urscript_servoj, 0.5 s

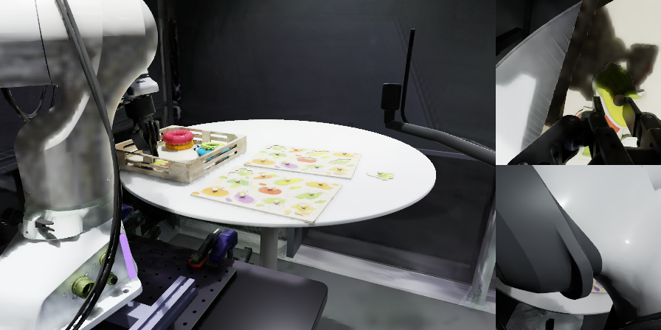R joints 47 32 -17 -121 0 145 109, 497 250 31, 2 -17 -98, 97 24 -2, 27. Camera -346 -408 371, 86 38 -33, 40 -92 0
servoj([0.8239, 0.5578, -0.2929, -2.1125, 0.0081, 2.5260, 1.9047])
rq_move(178)

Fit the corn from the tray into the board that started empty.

servoj([0.8154, 0.5885, -0.2832, -2.0857, 0.0102, 2.5410, 1.9050])
